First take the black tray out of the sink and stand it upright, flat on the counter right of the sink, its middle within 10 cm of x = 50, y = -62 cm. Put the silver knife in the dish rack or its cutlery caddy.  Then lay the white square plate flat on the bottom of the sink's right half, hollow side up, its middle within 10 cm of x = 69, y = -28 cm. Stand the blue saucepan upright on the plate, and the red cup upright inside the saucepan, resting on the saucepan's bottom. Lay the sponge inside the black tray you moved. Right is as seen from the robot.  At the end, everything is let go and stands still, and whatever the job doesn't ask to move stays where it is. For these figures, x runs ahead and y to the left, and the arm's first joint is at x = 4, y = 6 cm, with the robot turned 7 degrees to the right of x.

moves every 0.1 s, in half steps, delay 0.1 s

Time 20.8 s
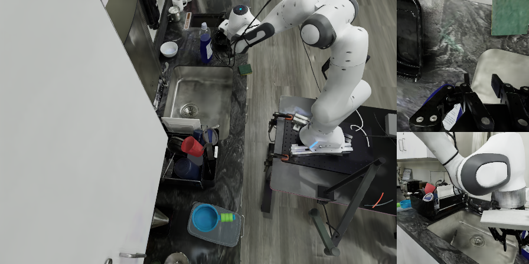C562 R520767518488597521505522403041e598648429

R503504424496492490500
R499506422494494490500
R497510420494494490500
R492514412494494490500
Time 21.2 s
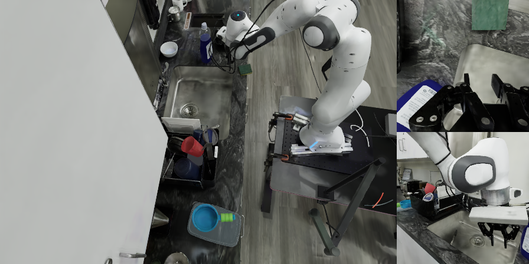C562 R517769506490598518511519402041e598646425

R497510432496496492500
R493514430496498492500
R491516428496498492500
R486522418494498492500
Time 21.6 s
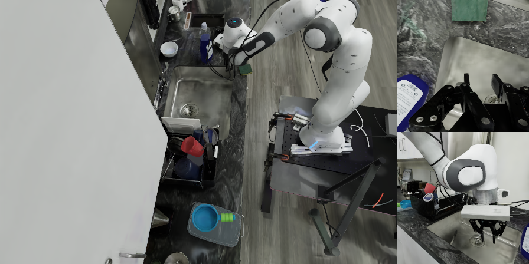C562 R514772496491599515514516402041e597645423

R491516438496498492500
R485518438496498492500
R481524438494500492500
R475530428494500492500
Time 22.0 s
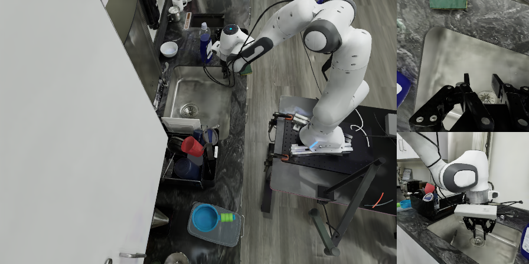C562 R510775485492599512516513402041e595645421

R481526444496500494500
R477534444494500494500
R471540443494500494500
R463546437494502494500
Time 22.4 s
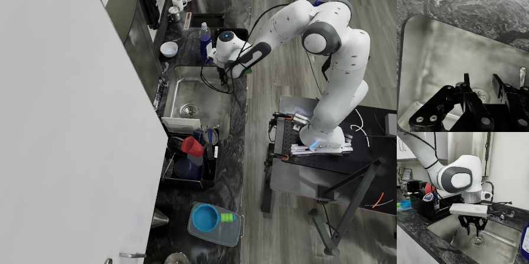C562 R506778475493599509516510402041e593646420

R471538451494502496500
R465540451494502496500
R459540451494502498500
R449546443494502498500
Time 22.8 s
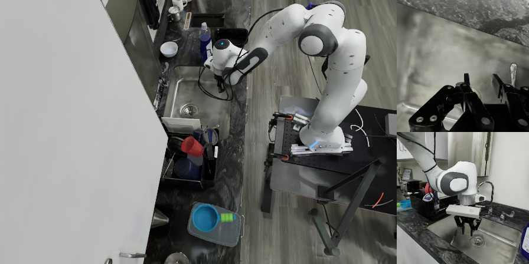C562 R503783466495600505516506402041e589647420

R455536457
R451540455496502498500
R447542453494502500500
R441548443494502500500
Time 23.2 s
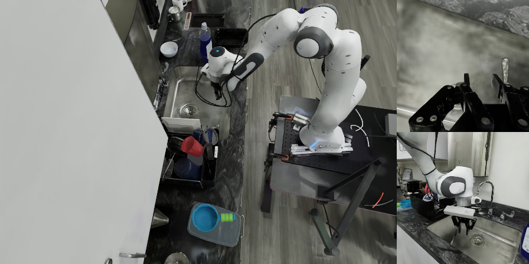C562 R498788457496600502516503401041e585650420

R451540457
R449542455494502500500
R447544451494502500500
R443548443494502500500
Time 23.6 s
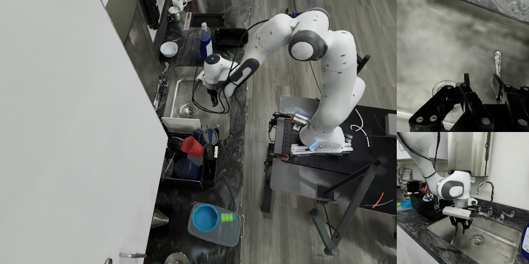C562 R492793449497600499517500401041e580653421

R451540455
R451548453494500500500
R451552451494498500500
R447560445494496500500
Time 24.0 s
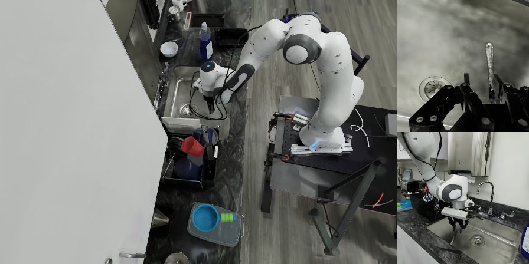C562 R487798441497600497518497402041e575657421

R455550459
R457558457496494502500
R459566457496492502500
R459570455496488502500
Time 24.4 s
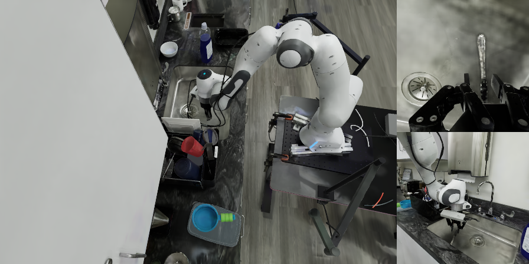C562 R483805433497600494520494402041e570662421

R465562465498490502500
R468560473500486502500
R472554481500484502500
R476550488502484502500
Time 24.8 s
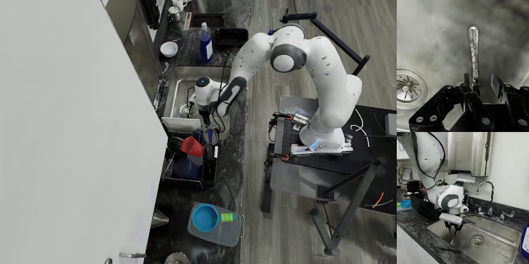C562 R480813426497600491524492403041e566667422

R478546490502486502500
R478540492502486504500
R480536496502488502500
R482532498502488502500
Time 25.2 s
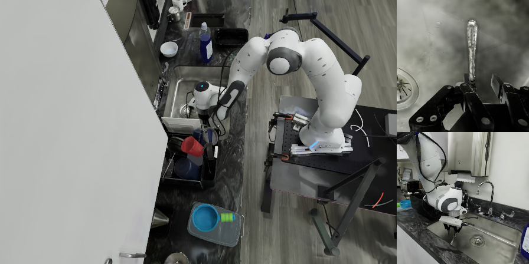C562 R479818423497599490529492405041e563671422

R482530498502488502500
R482528498502488502500
R484528496502488502500
R484524498502490502500
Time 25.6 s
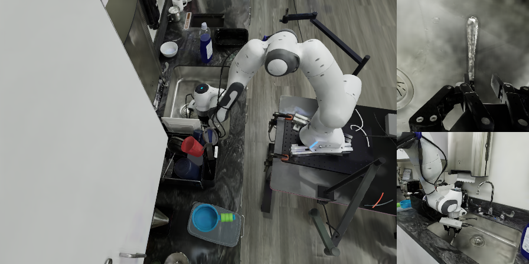C562 R478821422497599490532491406041e562673422

R486520502502492502500
R486516504504494502500
R488512506504494502500
R488512506504494502500
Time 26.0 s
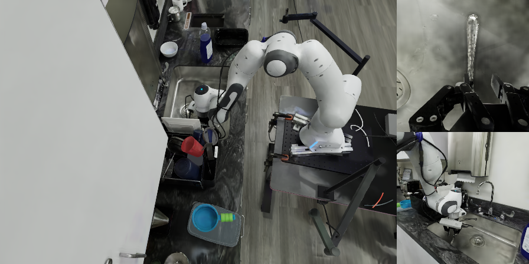C562 R478822421497599490533491406041e561674423

R490512506
R490512504
R494510504
R496506504
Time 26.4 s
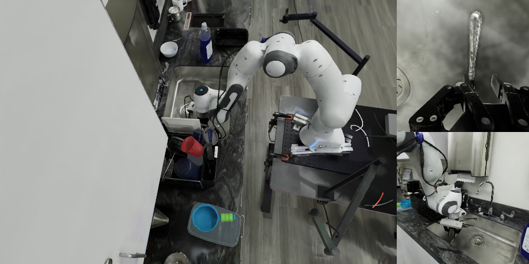C562 R477823421496599490535492407041e560675423

R498502504
hold
hold
hold
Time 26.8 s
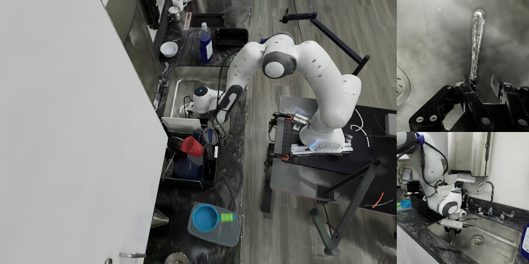C562 R476824422496600491536493407041e560676423

R504498500
R504498500
R504498500
R502498500
R502498498
R502498498
R502498498
R502498500
R504498500
R504498500
R504498500
R502498500
R500502500
R498508500
R496514500
R494520498
R492524498
R488528498
R486526500
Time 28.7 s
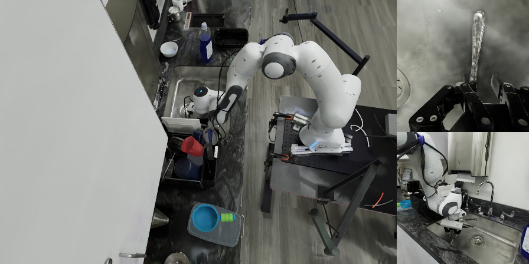C562 R476825422497600491536493407041e559677422

R482526500
R482528502
R482530502
R482532502
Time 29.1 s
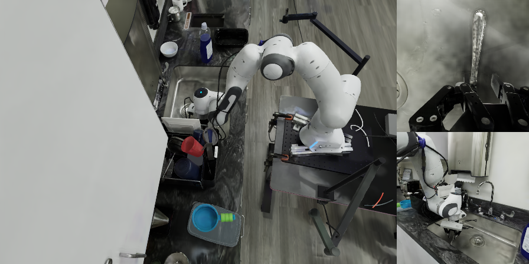C562 R476827422497600491536493407041e559678422

R482534500
R482534500
R482530502
R484530502
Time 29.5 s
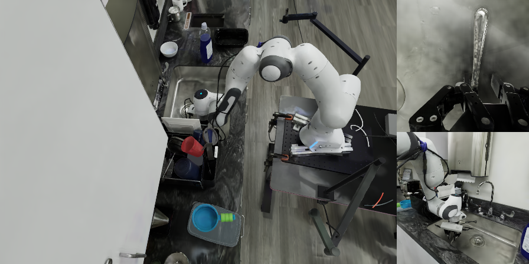C562 R476830421497600491536493407041e557680422

R484530502
R484532502
R486538502
R500500500
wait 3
R502502500
R502504500
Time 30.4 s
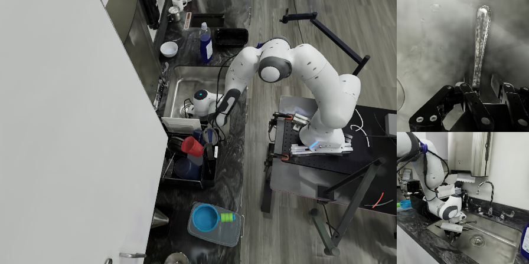C562 R476830422496600491536493407041e557681422

R502504500500500498460
R502502500500500498460
R502504500500500498464
R502504498500500498474
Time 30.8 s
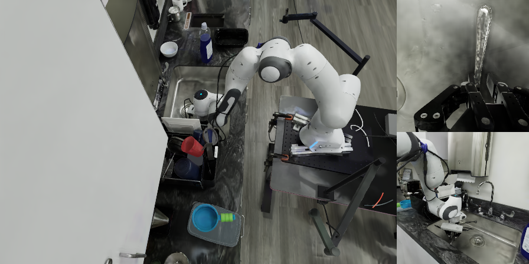C562 R475830422496600492536494407021e557681422

R502504496498500498484
R502504496498500498489
R502504496498500498489
R502504496498500498489
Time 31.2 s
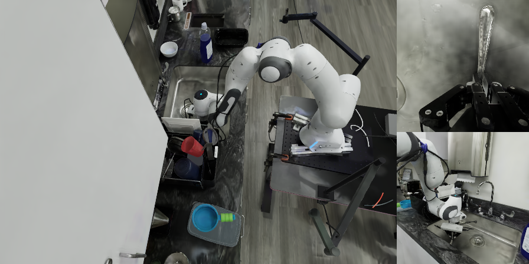C562 R475830422496600492536494407012e557681422

R502504496
R502504498
R502504498
R502504498
R502504498
R500504498
R500504498
R500504498
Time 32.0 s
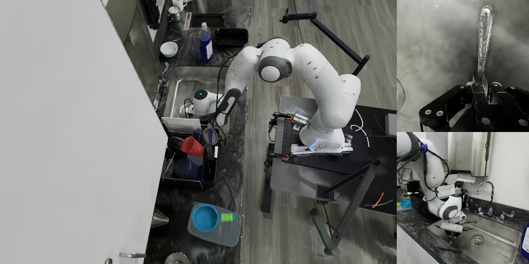C562 R476830422497600491536493407012e557681423

R500504498
R500504498
R500504498
R500504498
R500504498
R500472504500504500490
R500442508502506500490
R500404520504522502490
R497368532506536504490
R501346538508548504490
